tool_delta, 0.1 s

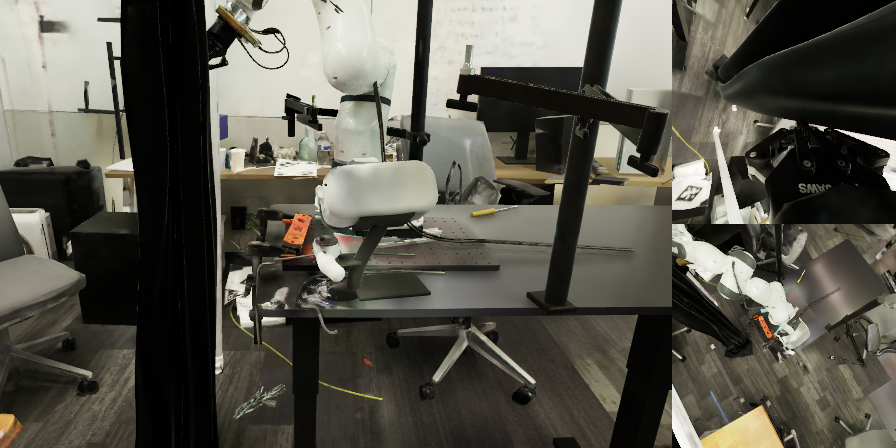R -402 74 1581, -56 74 -37, -71 -66 -25, 0. Camera 435, 0 32 95, 100 0 0

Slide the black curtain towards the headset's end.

R581514528503504507501
